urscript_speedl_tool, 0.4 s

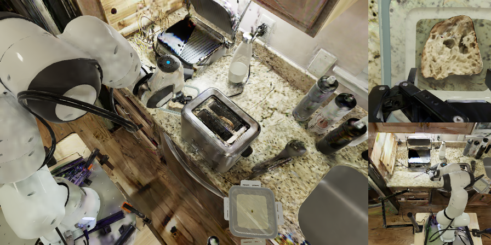R -34 841 550, 4 98 20, 97 1 -26, 88. Camera 872, 0 88 48, 100 0 0

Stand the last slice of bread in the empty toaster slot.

speedl(in_tool([0.001, -0.001, 0.001, 0.00, 0.00, 0.00]), a=5)
rq_move(1)
